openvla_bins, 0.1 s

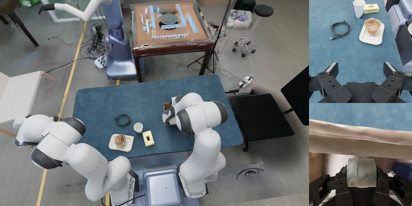R 176 93 1325, 2 34 94, 99 -14 3, 44. L -568 197 1103, 72 27 64, 13 85 -51, 85. Camera 1233, -3 -50 -86

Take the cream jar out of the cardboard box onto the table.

128 124 118 128 128 128 120 128 128 128 128 128 128 255
